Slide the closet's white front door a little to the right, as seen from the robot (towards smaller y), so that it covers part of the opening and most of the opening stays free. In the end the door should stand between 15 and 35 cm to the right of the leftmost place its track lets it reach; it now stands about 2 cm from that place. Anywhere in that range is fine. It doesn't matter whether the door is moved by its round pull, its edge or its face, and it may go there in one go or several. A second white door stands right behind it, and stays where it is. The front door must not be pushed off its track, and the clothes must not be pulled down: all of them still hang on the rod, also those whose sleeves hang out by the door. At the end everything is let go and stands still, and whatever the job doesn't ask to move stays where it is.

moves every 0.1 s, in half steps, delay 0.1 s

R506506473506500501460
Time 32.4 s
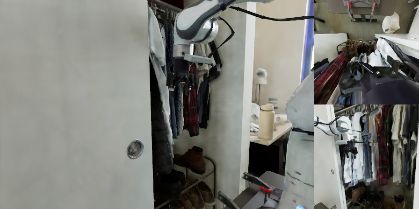C507 R530521425494600507421499439089e617440334

R510512443512498504460
R516518419518498505460
R512520403523498507460
R511522397527500510460
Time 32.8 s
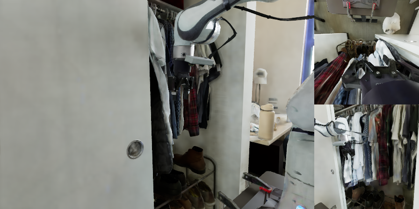C507 R529523419494599509422501437061e620442330

R509524398529500510460
R500530403529500510460
R491532408527500510464
R484534413525500512474
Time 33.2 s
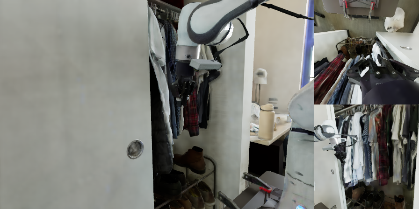C507 R528527404491598520423507436021e629447319

R475536420525500512484
R469536423525500512494
R464538426523500511500
R458538429523500511500
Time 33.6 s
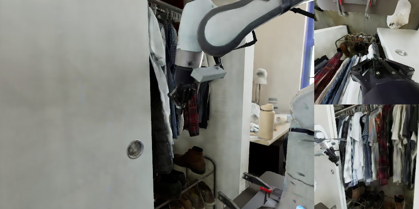C507 R524532391488594532424512436000e635451313

R451538432523500511500
R449538436521500511500
R442538439521498511500
R435540444521498509500
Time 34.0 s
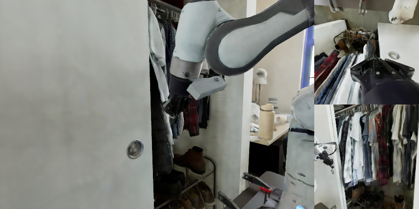C507 R516538380484589542424516437000e634453309

R433542450519498509500
R427542459521500507500
R420540464521500507500
R416534466520500505500
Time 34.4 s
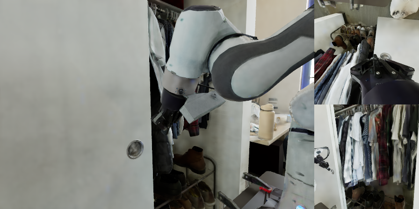C507 R508544372480584551425520437000e629454305

R431524476514500504500
R436518483510498503500
R441514487510498503500
R443514488510498503500
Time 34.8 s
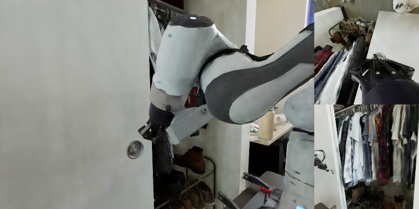C507 R499549368478579557425524439000e620454301

R449512489508500503500
R455510491507500505500
R460506494505500505500
R464504495506498503500
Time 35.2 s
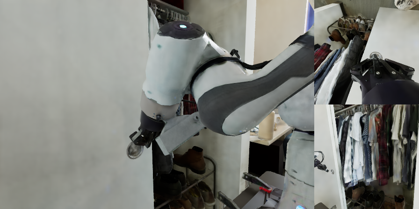C507 R494551366477577560424525439000e614455299

R466504495506498503500
R467504493
R469504493
R472502496
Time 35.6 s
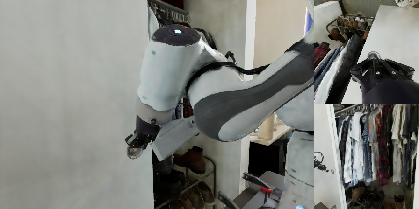C507 R491552365477575562425526440000e611456298

R478500497
R482500499
R484500498
R484500498
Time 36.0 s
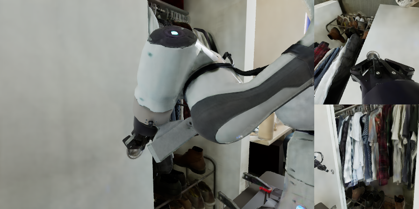C507 R490553365477575562425526440000e609456298

R484500498
R486500498
R492500501
R496500499
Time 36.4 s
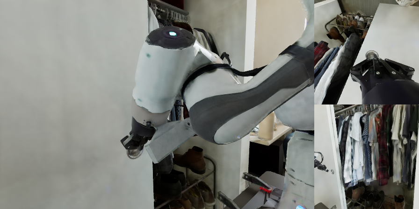C507 R489553365476574562425526440000e608456298

hold
hold
hold
hold
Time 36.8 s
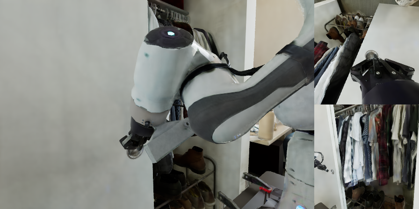C507 R488553365476575562425526439000e607455298

R498510516
R493522533
R489530545
R489534551
R490528543
R491520533
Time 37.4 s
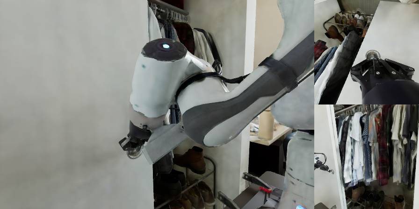C507 R486556371476574563425526440000e602456299

R491512523
R489506517
R489502517502500498500
R491500519
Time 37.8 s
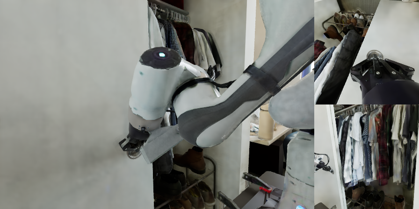C507 R485558374476574562424526440000e598455300

R494496525505500497500
R495492534
R500490540507500495500
R506488545507500493500
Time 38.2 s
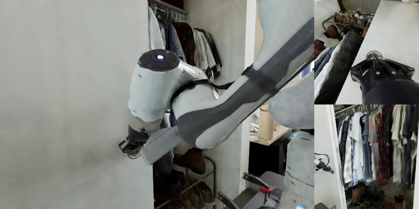C507 R485559374476574562425527439000e597455300

R517488551509500491500
R526486558512502488500
R541484567516502484500
R556482575519504481500
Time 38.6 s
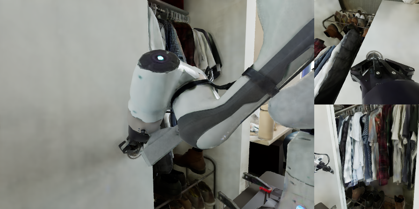C507 R485559375477574563426529439000e597455300

R568480585522504477500
R573476594526504475500
R582472605528504474500
R600472618533506470500
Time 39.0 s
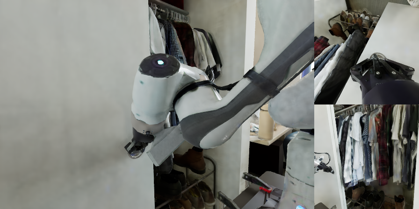C507 R489560378481573566430537439000e597455300

R591472608530508476500
R601470610532508474500
R605470610532508472500
R609468611535506471500
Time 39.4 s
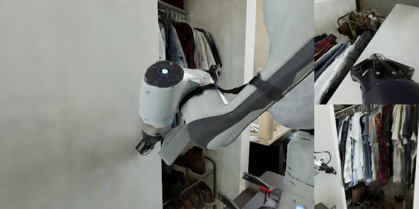C507 R498560385488569572434549443000e598457297

R611468609535506469500
R613468610535504469500
R608466603533504468500
R590466588528506476500
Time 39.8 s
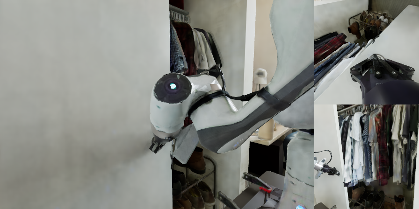C507 R509560394496561579441563449000e600460293

R580466578525506479500
R567466570523504481500
R554466562521504483500
R541466554518502486500
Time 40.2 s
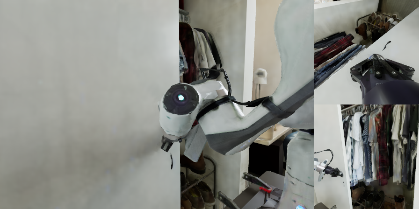C507 R518560401502555583447571454000e600463290

R535466552516502490500
R531466549513502492500
R529466549513502494500e499520482
R531466549511502496500
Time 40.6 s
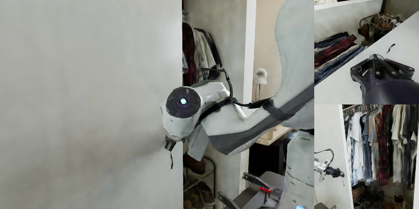C507 R521560403504553584449574456000e599464289

R533466551510502497500
R535466552510502499500
R531466549510502499500
R526466542510502499500
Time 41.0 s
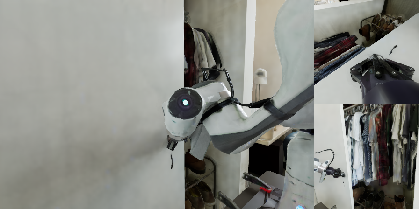C507 R523560405505553585450575457000e599464290

R521466537510502499500
R517466535510500501500
R500500500500500500500
hold
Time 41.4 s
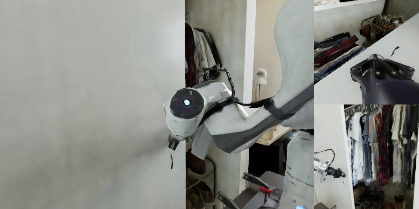C507 R525560406506553585450575457000e599464290

hold
hold
hold
hold
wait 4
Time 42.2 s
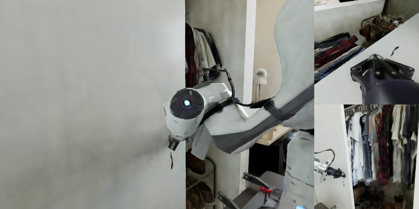C507 R525561406506553585450575457000e599464290

hold
R500496502
R500496502
R500496502
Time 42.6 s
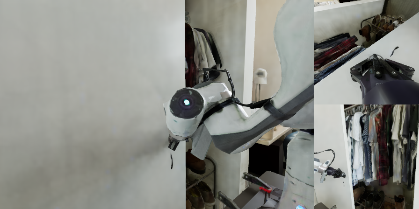C507 R525561406506553585450575457000e599464289

hold
hold
hold
hold
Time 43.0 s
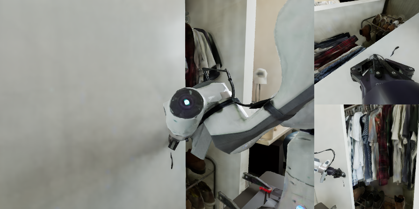C507 R525560406506553585450575457000e600464289

R508494473500500500540
R518488446500500500540
R525484427500500500540
R530484434502500498540
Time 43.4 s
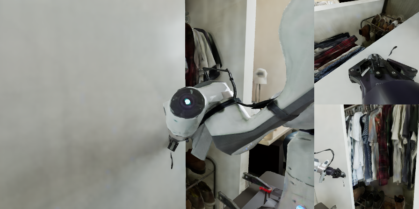C507 R524560402505553585450575456018e603464289

R526468421502502498540
R519450412500504498540
R514456431500504498540
R511470455498502498539
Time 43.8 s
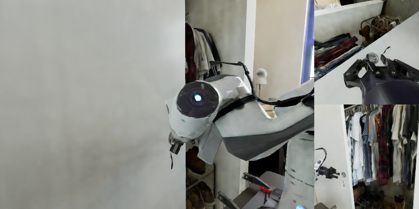C507 R525556391504552585450575456055e615464289

R515486482498504498530
R518496499499506496520
R518498503499506496511
R518498503499506496500
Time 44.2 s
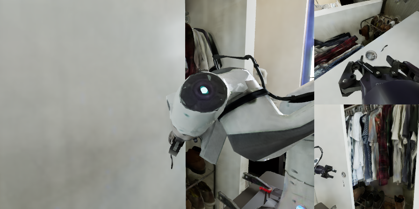C507 R525553386503552585450575456088e621464290

R514500500499504496500
R508502497
R505504493
R501504492
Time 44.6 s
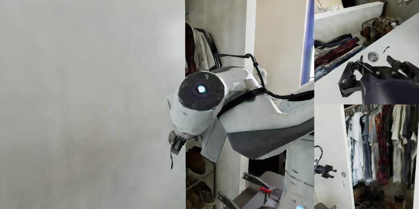C507 R527552387505552585450576458089e621464290

R499504494
R498504498
R498504500
hold
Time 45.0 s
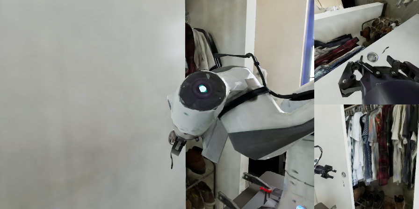C507 R527553387505552585451576457089e622464291

hold
hold
hold
hold
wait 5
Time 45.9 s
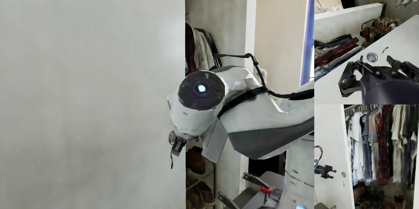C507 R527553386506553585451575456089e621463291

hold
hold
hold
hold
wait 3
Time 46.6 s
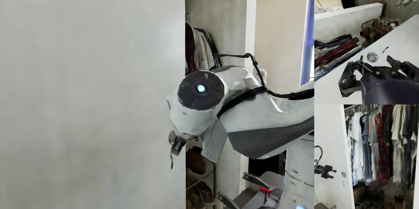C507 R527553387506553585451575457089e621463291

hold
hold
hold
hold
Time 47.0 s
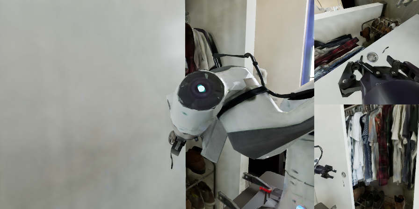C507 R527553387506552585450575457089e621463291

done
